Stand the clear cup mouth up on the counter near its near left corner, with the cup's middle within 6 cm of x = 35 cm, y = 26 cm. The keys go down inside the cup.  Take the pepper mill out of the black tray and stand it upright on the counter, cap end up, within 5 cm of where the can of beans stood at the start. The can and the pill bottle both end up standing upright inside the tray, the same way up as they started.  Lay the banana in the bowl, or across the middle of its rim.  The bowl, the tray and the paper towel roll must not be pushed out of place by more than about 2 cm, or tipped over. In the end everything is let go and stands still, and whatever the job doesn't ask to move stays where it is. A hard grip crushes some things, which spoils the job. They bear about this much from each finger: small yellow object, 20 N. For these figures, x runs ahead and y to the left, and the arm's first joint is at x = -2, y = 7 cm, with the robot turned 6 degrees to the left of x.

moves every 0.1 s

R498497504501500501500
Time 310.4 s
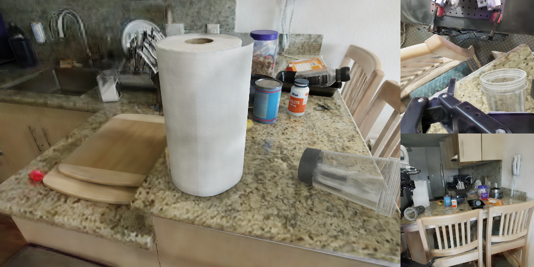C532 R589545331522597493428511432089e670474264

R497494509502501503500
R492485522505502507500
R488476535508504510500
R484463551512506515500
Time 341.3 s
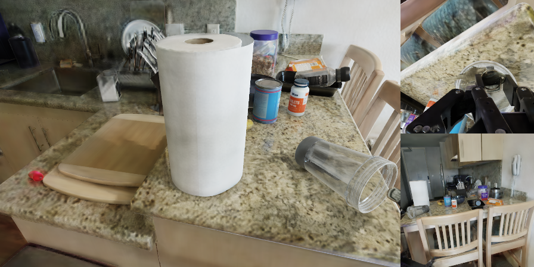C532 R577576319492577564417530453031e686520218

R491525521
R489523522501500500490
R488520520502498501490
R489516517504496502490
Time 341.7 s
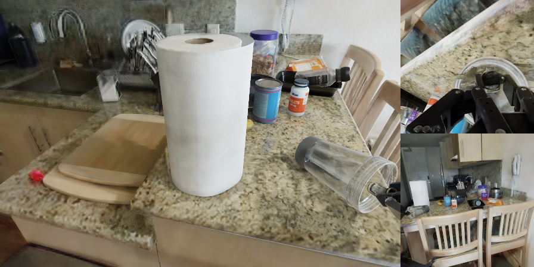C532 R575580327491573567416531455031e678517216

R490514514506495503490e483495497
R491513512506496504490e486499497
R493512512506496503490
R494510511505497503490
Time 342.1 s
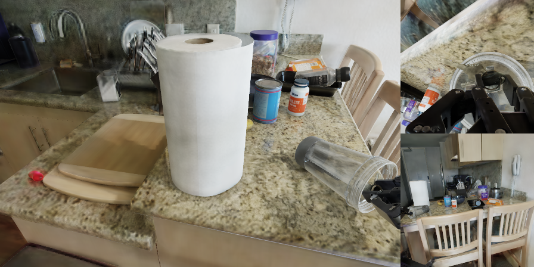C532 R572582331485567573417531454031e674518214

R494510509504497502490
R495509504
R496509500
R497508497
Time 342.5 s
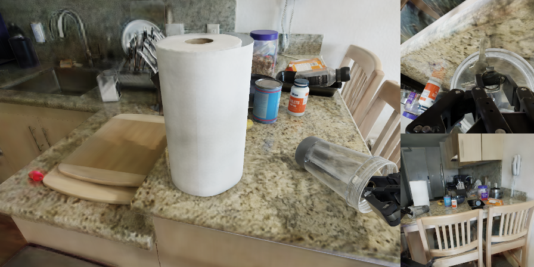C532 R572583334483563576417532454031e672518214

R497508496
R498508496
R498508496
R498507496
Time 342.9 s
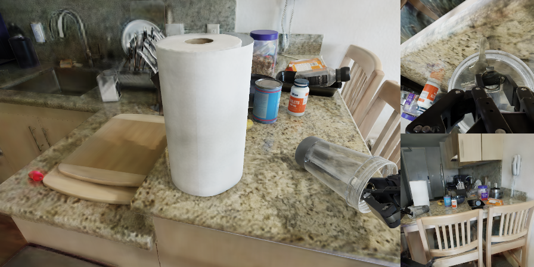C532 R571584333482564575417532454031e671517214

R499505497
R499503499
hold
Re500504498
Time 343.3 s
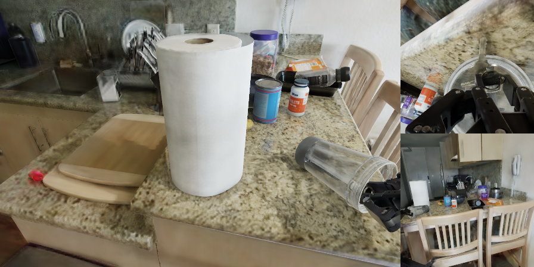C532 R571585333482565574417531453031e671515215

R500498501e500505497
R500498501
R500497501
R500497501
